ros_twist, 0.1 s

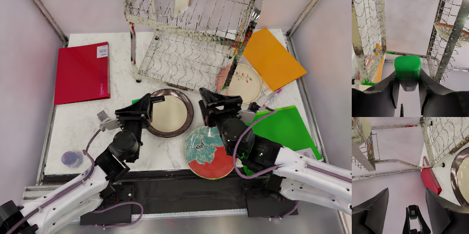R 277 -52 253, 97 15 -21, -21 -5 -98, 57. L 290 131 225, 99 -8 -7, 8 9 99, 26. Camera 7 53 815, 35 -2 -94, -4 -100 1

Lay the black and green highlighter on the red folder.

right_twist: {linear: {x: 0.087, y: -0.237, z: -0.085}, angular: {x: -0.54, y: 0.96, z: 0.11}}
right_gripper: {position: 0.057}
left_twist: {linear: {x: 0.086, y: 0.092, z: -0.089}, angular: {x: 1.20, y: 0.33, z: -0.47}}
left_gripper: {position: 0.000}
